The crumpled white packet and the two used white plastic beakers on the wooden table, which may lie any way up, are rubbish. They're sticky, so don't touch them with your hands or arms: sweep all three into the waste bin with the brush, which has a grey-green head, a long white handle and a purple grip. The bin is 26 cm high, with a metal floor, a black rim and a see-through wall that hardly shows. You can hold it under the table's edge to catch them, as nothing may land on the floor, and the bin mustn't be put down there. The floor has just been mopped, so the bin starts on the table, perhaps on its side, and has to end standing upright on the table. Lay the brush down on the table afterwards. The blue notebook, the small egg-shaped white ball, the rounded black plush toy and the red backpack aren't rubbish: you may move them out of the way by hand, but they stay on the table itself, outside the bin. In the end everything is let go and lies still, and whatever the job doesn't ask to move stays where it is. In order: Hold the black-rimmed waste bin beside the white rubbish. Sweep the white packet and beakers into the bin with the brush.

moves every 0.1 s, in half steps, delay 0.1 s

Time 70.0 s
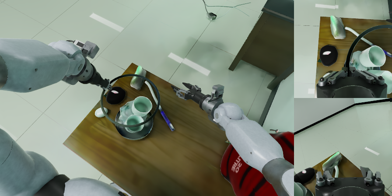C562 R531705380447544573585533542070e584625250 L457681359527594522584489447005e426542283

L500514497e427508523
L508506497500500497496
L509506498
L502510499e449510519
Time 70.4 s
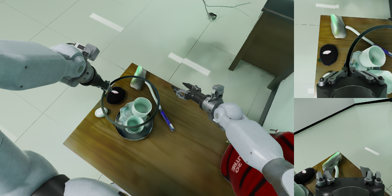C562 R531705380447544573585533542070e584625250 L457683359527594522584489448005e417543286

L502514499e439514522
L505510496
L506506498
Le482506506
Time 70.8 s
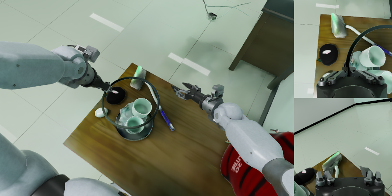C562 R531705380447544573585533542070e584625250 L457685359527594522585488448005e411545289

Le482504503
L503500498
hold
hold
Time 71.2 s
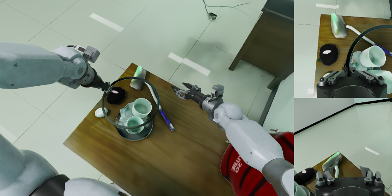C562 R531705380447544573585533542070e584625250 L457685359527594522584488447005e409546290

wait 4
L500504500
L500506500
L500506500502500499531e486504505
L499504498502500499531e486504505
L496504495500500500525
L495506496500500503508
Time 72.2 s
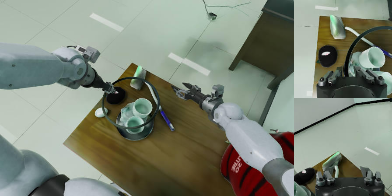C562 R531705380447544573585533542070e584625250 L458685359528593523584488447034e408546290

L493506498
L496506498
L496504498
hold
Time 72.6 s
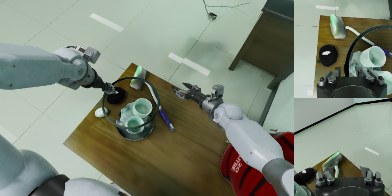C562 R531705380447544573585533542070e584625250 L458686359527593523584488447035e407545288

L487456490
L474412479
L472388483
L471388482
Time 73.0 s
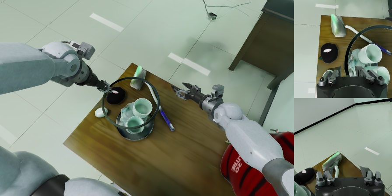C562 R531705380447544573585533542070e584625250 L454672355527594522584488447035e404543278

L482432493
L495472506e503496478
Le510496497
hold
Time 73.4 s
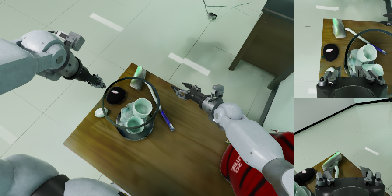C562 R531705380447544573585533542070e584625250 L451664354527594523584488447035e402542267

hold
hold
hold
hold
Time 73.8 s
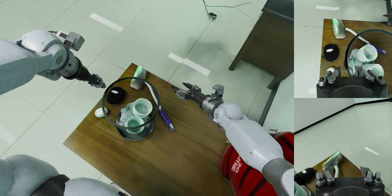C562 R531705380447544573585533542070e584625250 L451664354527593523584489447035e402542267

hold
hold
hold
hold
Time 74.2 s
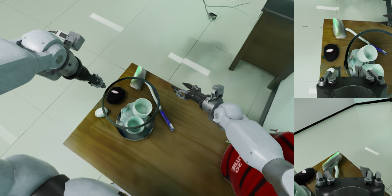C562 R531705380447544573585533542070e584625250 L451664354527593523584489447035e402542267

hold
hold
hold
hold
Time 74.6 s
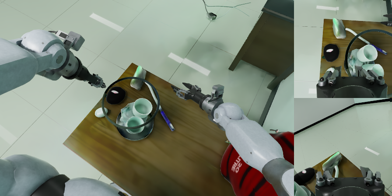C562 R531705380447544573585533542070e584625250 L451664354527593523584489447035e402542267

done
